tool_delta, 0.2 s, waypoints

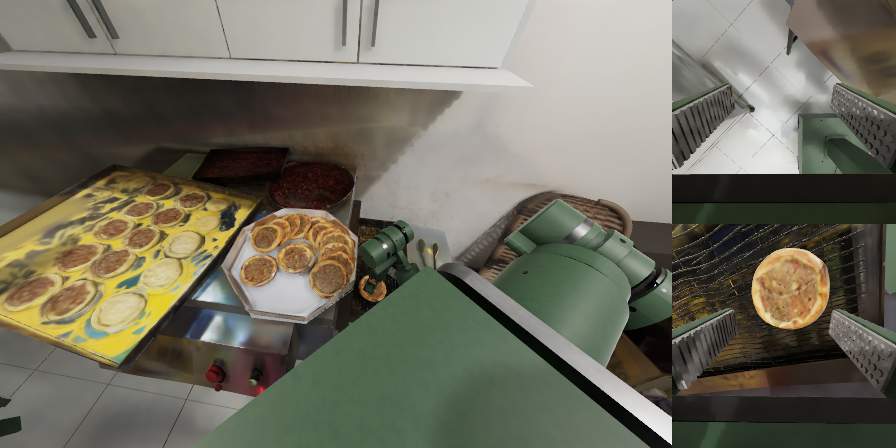R 134 713 435, -5 97 24, -48 19 -86, 83. L -580 524 5, -16 95 26, 81 -2 59, 85. Base. Head -36 45. Camera 792, 0 71 71, 100 0 0

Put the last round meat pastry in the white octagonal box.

R500502501500500500502 L500500500500500500500 B500500500
